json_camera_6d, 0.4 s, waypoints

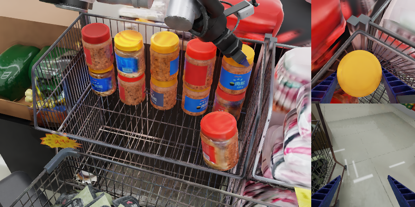R -310 464 336, 67 74 6, -58 56 -59, 103. L 241 -139 926, 66 32 68, 36 66 -66, 84. Camera 792, 0 -71 -71
{"right": {"position": [-0.310, 0.464, 0.336], "rotation": [0.471, -0.360, -0.805, -0.580, 0.562, -0.590], "gripper": 0.103}, "left": {"position": [0.241, -0.139, 0.926], "rotation": [0.656, -0.685, -0.318, 0.363, 0.655, -0.662], "gripper": 0.084}}

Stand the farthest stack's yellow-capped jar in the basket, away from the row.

{"right": {"position": [-0.310, 0.464, 0.336], "rotation": [0.471, -0.360, -0.805, -0.580, 0.562, -0.590], "gripper": 0.103}, "left": {"position": [0.238, -0.137, 0.906], "rotation": [0.656, -0.685, -0.316, 0.364, 0.654, -0.663], "gripper": 0.072}}
